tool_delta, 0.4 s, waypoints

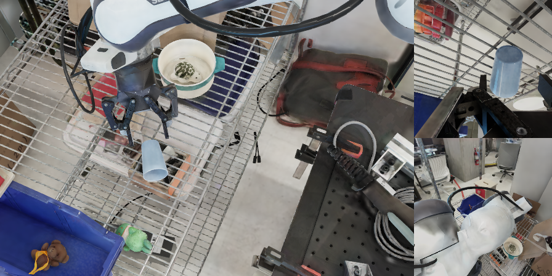R -114 790 408, 13 83 -54, 97 -1 23, 65. Camera 848, 0 89 46, 100 0 0

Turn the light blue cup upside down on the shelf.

R505499543500500500501
